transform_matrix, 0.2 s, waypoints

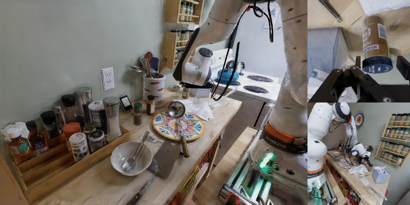R 546 -202 103, 48 -44 -75, 67 74 -1, 63. Camera 28 646 459, 62 -63 -46, -69 -72 5
matrix: -0.566 0.668 0.484 0.546 0.499 0.744 -0.444 -0.202 -0.656 -0.009 -0.754 0.103; gripper: 0.063

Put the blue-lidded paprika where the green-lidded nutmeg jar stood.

matrix: -0.568 0.667 0.482 0.545 0.499 0.745 -0.442 -0.201 -0.654 -0.011 -0.756 0.102; gripper: 0.059
